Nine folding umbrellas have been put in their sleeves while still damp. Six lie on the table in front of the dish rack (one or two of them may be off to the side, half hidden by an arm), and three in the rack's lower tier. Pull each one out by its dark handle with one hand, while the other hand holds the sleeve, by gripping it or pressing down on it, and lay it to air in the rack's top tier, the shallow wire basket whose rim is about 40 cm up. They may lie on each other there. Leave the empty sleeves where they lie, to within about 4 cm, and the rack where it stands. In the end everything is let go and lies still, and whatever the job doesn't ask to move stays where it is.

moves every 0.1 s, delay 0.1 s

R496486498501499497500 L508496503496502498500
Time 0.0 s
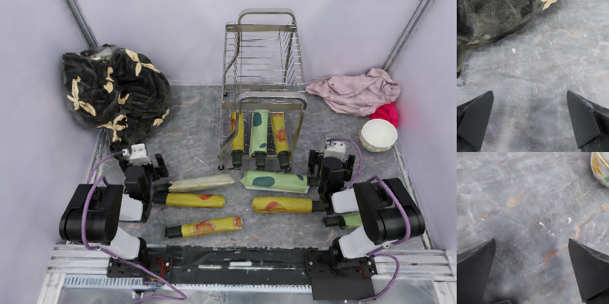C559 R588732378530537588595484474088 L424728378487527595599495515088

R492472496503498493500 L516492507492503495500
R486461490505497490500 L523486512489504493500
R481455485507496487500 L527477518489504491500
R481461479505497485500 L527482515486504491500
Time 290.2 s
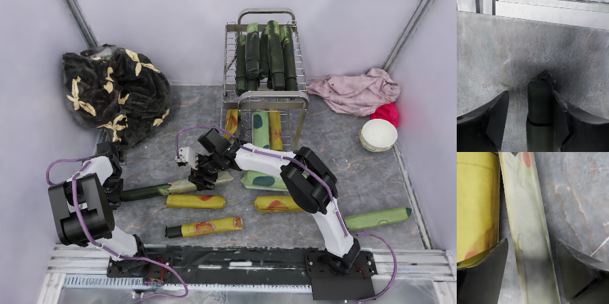C559 R469732358429571493496506600058 L395739342453588487488508599050

R491458497503495509500 L510497522510502490500
R490460498504495510500 L509497522510503491500
R489462498504495510500 L511498523511502487500
R488463498504495511500 L513499524512502482500
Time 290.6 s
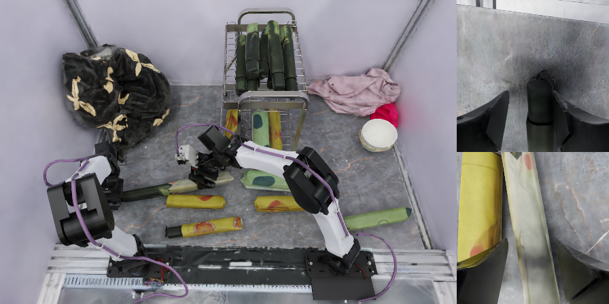C559 R469730358430571492496507600058 L396739341458590487488509599050

R488465498504495511500 L514499525512502479500
R487465499504495511500 L513498525512502483500
R488465499504495511500 L510498526512503488500
R488467498504495510500 L509498526512503492500
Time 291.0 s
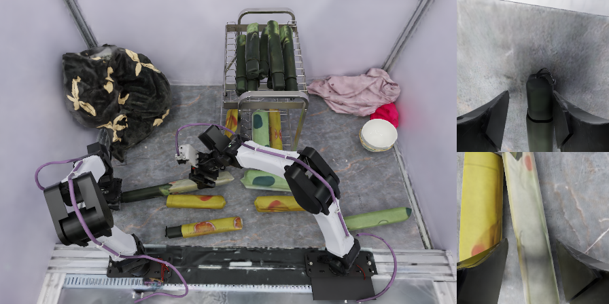C559 R469728358430571492495506600058 L397739341470594487487510599050

R489474498503495509500 L507498526512503494500
R491486499502496506500 L506498526512503495500
R494498499500498503500 L506498526512503495500
R498506499 L505498525511502495500
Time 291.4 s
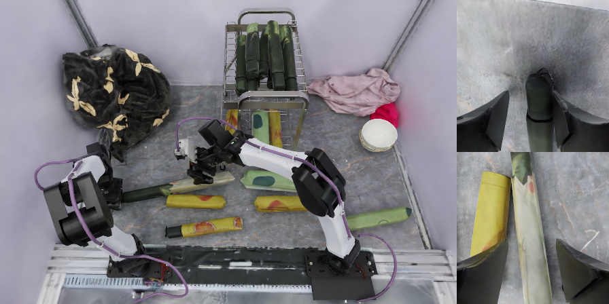C559 R467719358424564492491502600058 L398739341472595488489510599050

R500507499 L502497524511501497500
R500508500 L498497522509500500500
R501508499 L494496519508500502500
R501508499 L491496515506499504500
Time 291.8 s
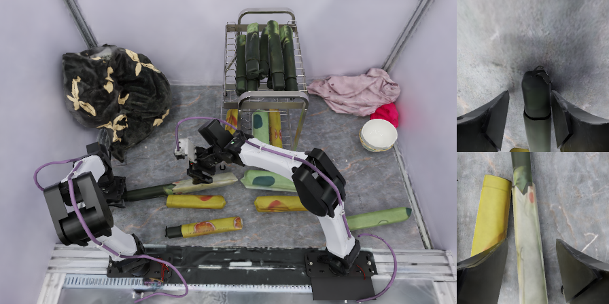C559 R466719358423563492490501600058 L402740344480598493491506599050

R501508499 L490496511504499505500
R501508500 L492496507502499505500
R501508500 L494498502501499504500
R501508500 L494499498499499503500
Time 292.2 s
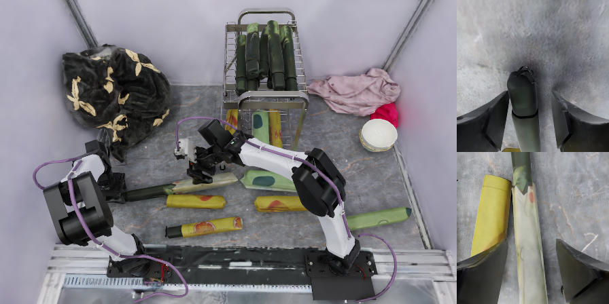C559 R466719358423563492490501600058 L401739347479598498491501600050

R501507500 L495499498499499503500
R501504500 L496499498
R501502500 L498499499
hold
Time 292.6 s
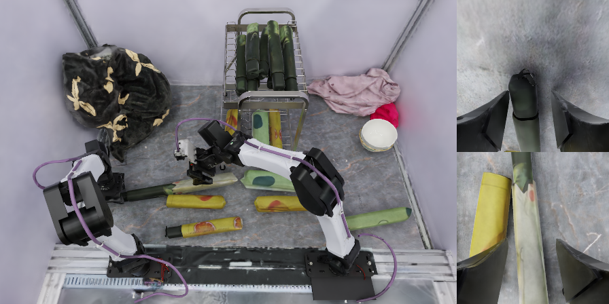C559 R466720357424564491490502599058 L400739347477597497491501600050

hold
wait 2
L506500500
L510500500
L512500500
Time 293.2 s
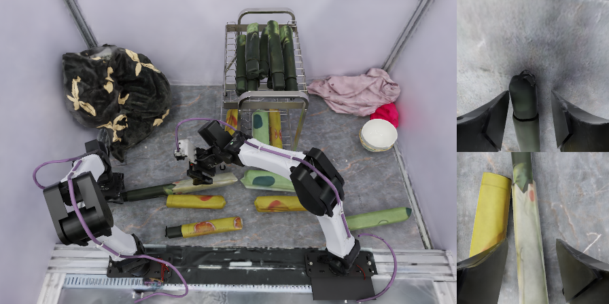C559 R466720357424564491490502599058 L400739347476597497491501600050

L513500499
L510500498
L508503497
L506506495
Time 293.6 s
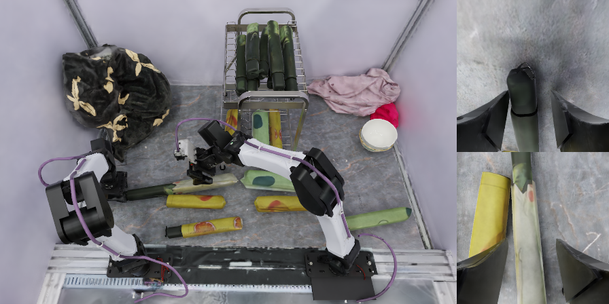C559 R466720358424564491491502600058 L402739348474597497491501600050

L507508495
L507508493499499497460
L507508493499499497460
L507508493499499497462
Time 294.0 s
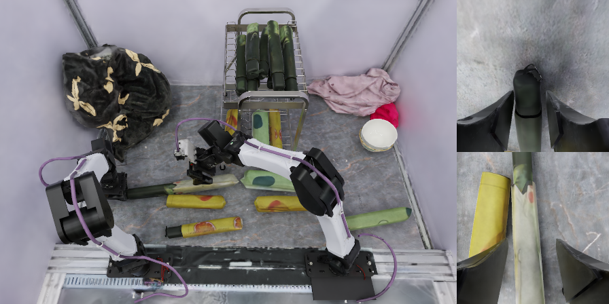C559 R466720358424564491491502600058 L402739348474596497491501600033

L508508492498500497472
L508508492498500497472
L508508492498500497472
L507507493499500497490
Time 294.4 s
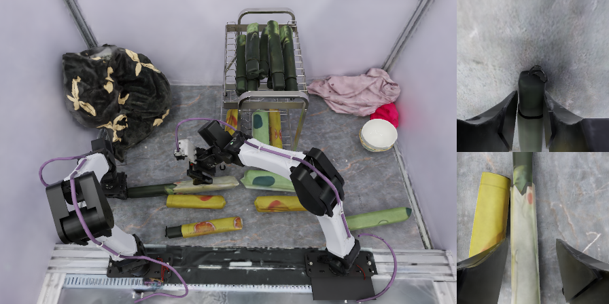C559 R466720358424564491491502600058 L402739349474596497490500600029

L507507493498500497490
L507506493498500497490
L507506493498500497490
L507506493498500497490
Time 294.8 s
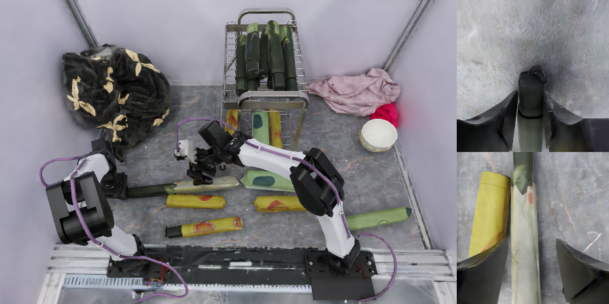C559 R466721358424565491491502600058 L402739349474597498490500600029

L506505493498500497490
L506505493498500497490
L506505493498500498490
L498493493498500497507
L490482493499500497500
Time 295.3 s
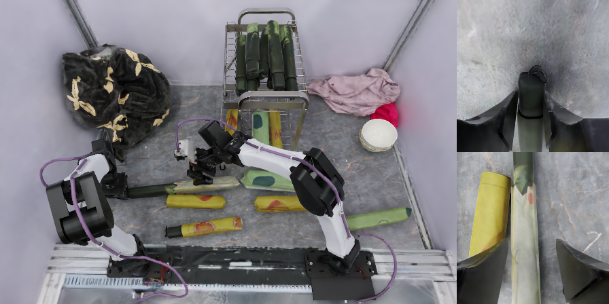C559 R466721358424565491491502600058 L402739349474597498490500600029

L491464495499500495500
L495447497500501494500
L504434501501502494500
L513429502502503493500
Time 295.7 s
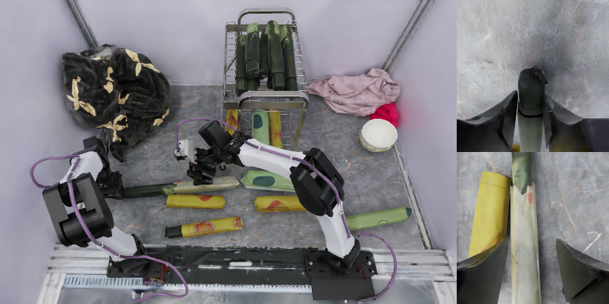C559 R466721358424565491491502600058 L399733348476597495488502599029

L521431498501503492500
L528435496500503491500
L532437497503502491500
L533436499506501491500
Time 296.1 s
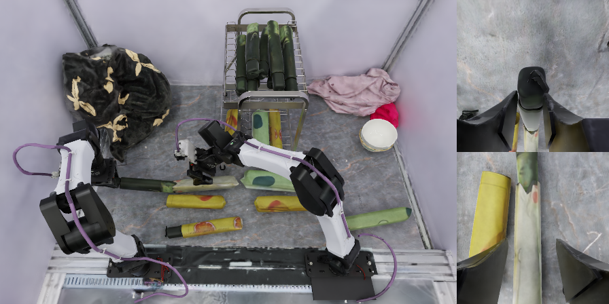C559 R466721358424565491491502600058 L402715350479598499490499600029

L532436502510500492500
L531434506513499492500
L529435511517499492500
L526435515519499493500
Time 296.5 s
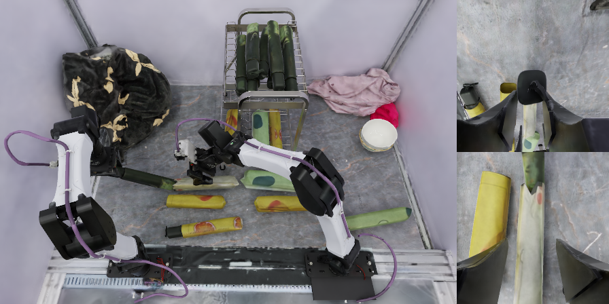C559 R466721358424565491491502600058 L410699353484598507492492599029

L521435519522500494500
L518434523524500495500
L513449518519500496500
L510464511514500496500
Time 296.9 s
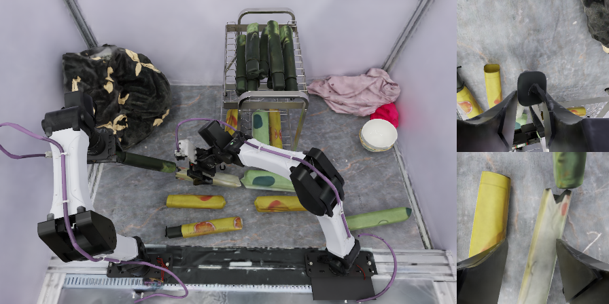C559 R466721358424565491491502600058 L414684358486597522491477597029

L509478505509501496500
L507483502507501497500
L506482504508501497500
L506482504508501498500
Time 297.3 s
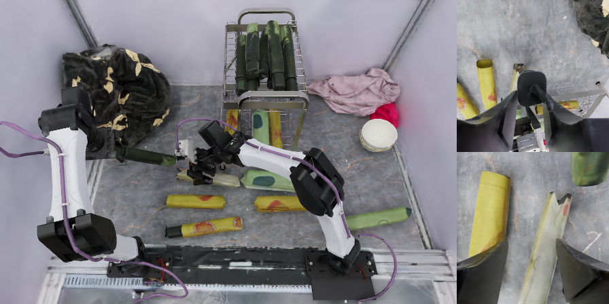C559 R466721358424565491491502600058 L415681359487596525491474596029

L505482505508501498500
L503485504507500499500
L502492503504500499500
L500498502
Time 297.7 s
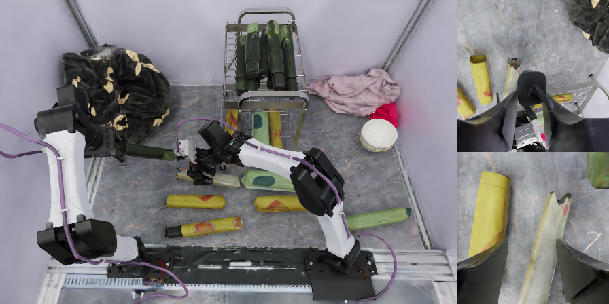C559 R466721358424565491491502600058 L417677359489594531491468594029

L499502503
L499502503
L499502503
L499502503
L498502502
L498502502
L499502502
L499502502
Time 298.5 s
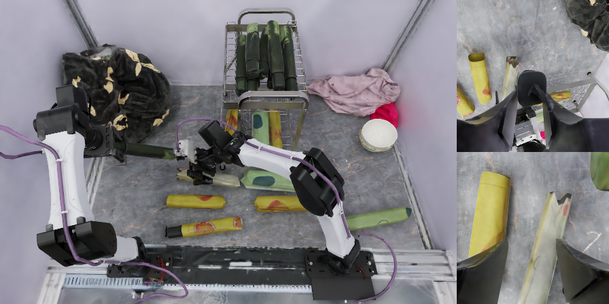C559 R466721358424565491491502600058 L417676359490594532491467594029

L499501502
hold
hold
hold
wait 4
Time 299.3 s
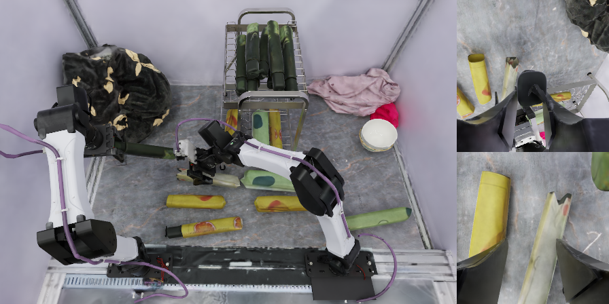C559 R466721358424565491491502600058 L417677360490594532491468594029

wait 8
L500500500500500500508
hold
hold
hold
hold
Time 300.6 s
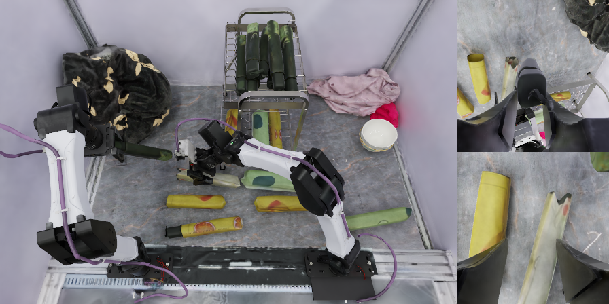C559 R466721358424565491491502600058 L417677360490594532491467594029

hold
hold
hold
hold
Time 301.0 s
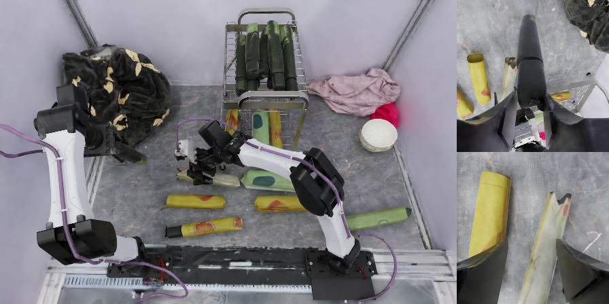C559 R466721358424565491491502600058 L417677360489594532491467594029

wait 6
L505497500502500501490
L510494502505499501490
L518487505510498501490
L524480508516496502490
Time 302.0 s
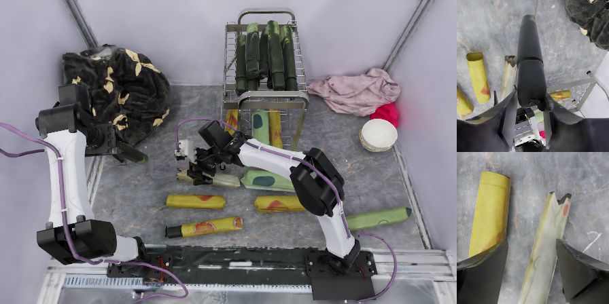C559 R466721358424565491491502600058 L419676361490594533491467594029

L529471511522494502490
L532467515526492503490
L532464519528490503490
L531463524529488503490
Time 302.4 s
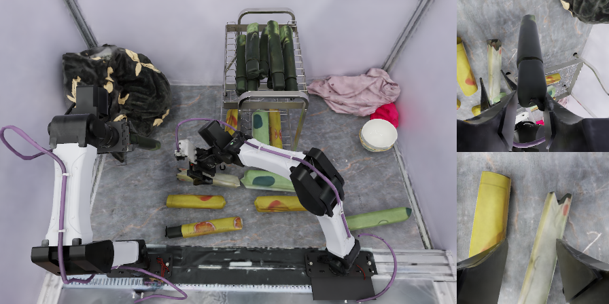C559 R466721358424565491491502600058 L432668362491587549494451587029

L528460529530487502490
L525455532532486502490
L523449535534486502490
L521442537536486502490
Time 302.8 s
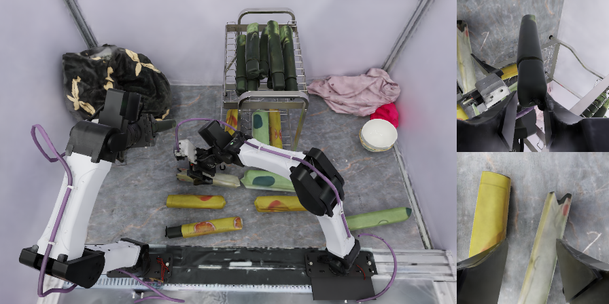C559 R466721358424565491491502600058 L447660366490574566495433574029

L519434540537487501490
L519427544538489500490
L509438538532489499490
L510433538533491498490
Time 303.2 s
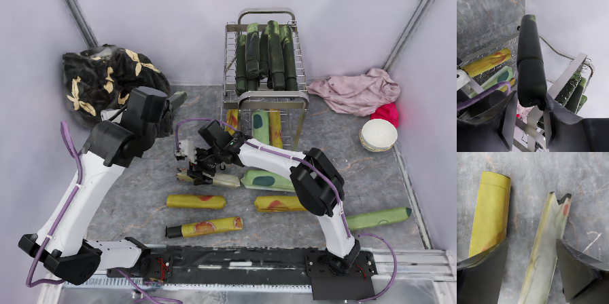C559 R466721358424565491491502600058 L458650373489557581497418557029

L514428537533493498490
L526423540535497499490
L520433533530497498490
L524433532530499497490
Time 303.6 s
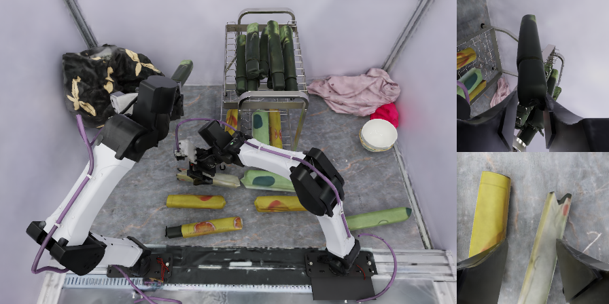C559 R466721358424565491491502600058 L466639383489540591498408540029

L522439527527500496490
L526440528527500495490
L530443527526502494490
L535450524524503494490
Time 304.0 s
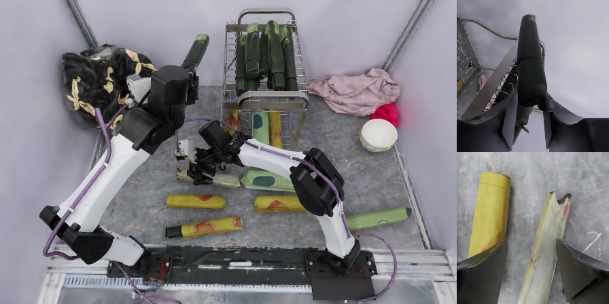C559 R466721358424565491491502600058 L476632391495526596501403526029

L536453522523504494490
L537455520522505493490
L524456512519503493490
L525458510519504492490
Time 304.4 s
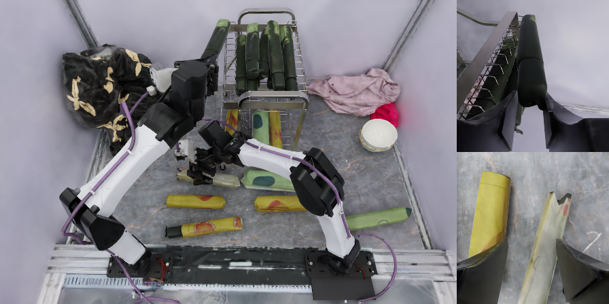C559 R466721358424565491491502600058 L489631398502517599505402517029

L527459509519505491490
L532459511519506491490
L525461509517504491490
L524464507516505492490
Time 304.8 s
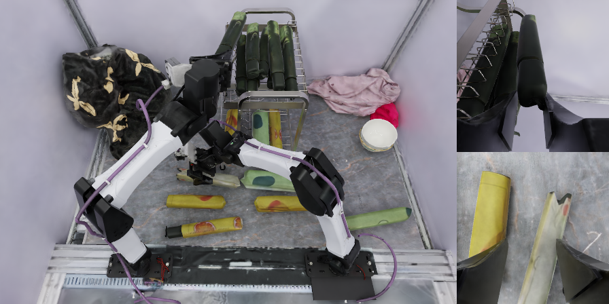C559 R466721358424565491491502600058 L499631402508511599505401511029

L519463504516504491490
L517462504516504491490
L516463503515503491490
L512462501514502491490
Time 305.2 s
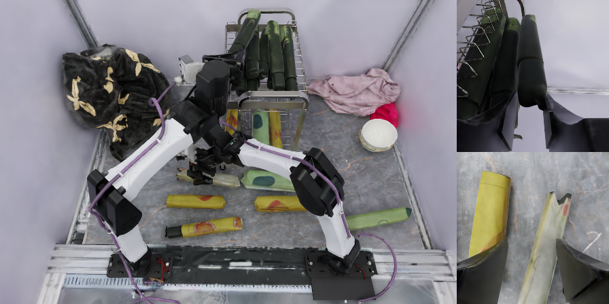C559 R466721358424565491491502600058 L506633405513508599506400507029

L508461500514502491490
L506461499513502491490
L507464500513502491490
L509466500512502491490
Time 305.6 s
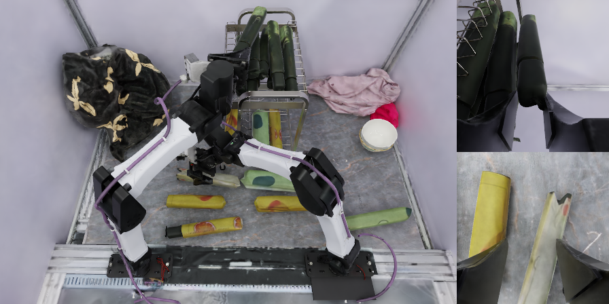C559 R466721358424565491491502600058 L509632406514505599506400504029

L511468499512503492490
L512470499511503492490
L510472498510503493490
L508472497510503493490
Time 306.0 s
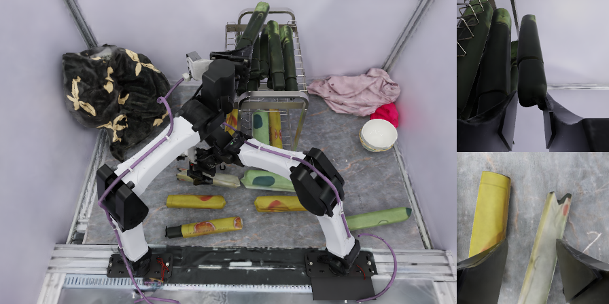C559 R466721358424565491491502600058 L511631407515503599504400502029

L503473497509502494490
L500473498509500494490
L499473498509500494490
L499473498509500493490
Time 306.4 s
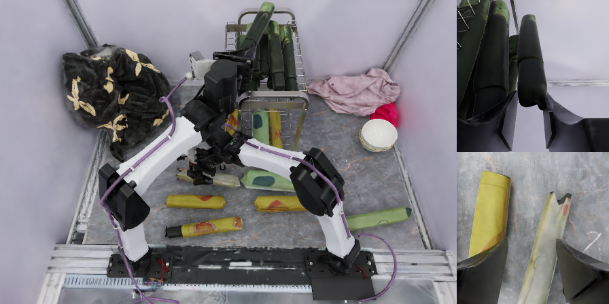C559 R466721358424565491491502600058 L513631407517502598504400501029

L499473498509500493490
L498474498508500493490
L498476498507500494490
L497480498506500495490
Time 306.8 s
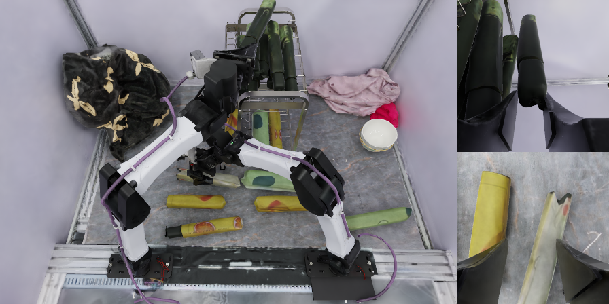C559 R466721358424565491491502600058 L513629407518498598502400498029

L497485498504500496490
L498491498502500498490
L499496499
L499499499
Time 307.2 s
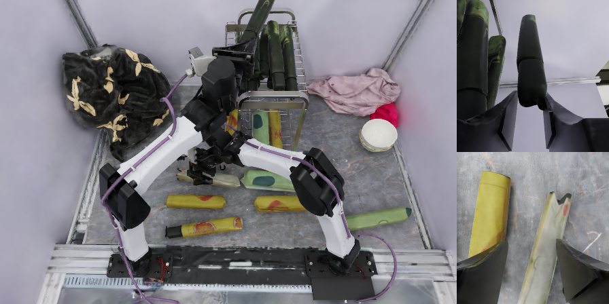C559 R466721358424565491491502600058 L513625407517493598499400493029

hold
L499503500
L499503500
L500503499
L500503499
L500503499
L499503500
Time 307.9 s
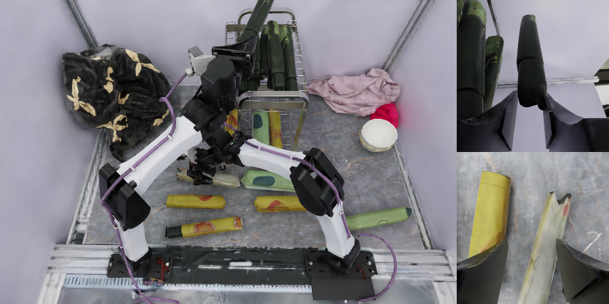C559 R466721358424565491491502600058 L513624407517493598498400493029

hold
hold
hold
hold
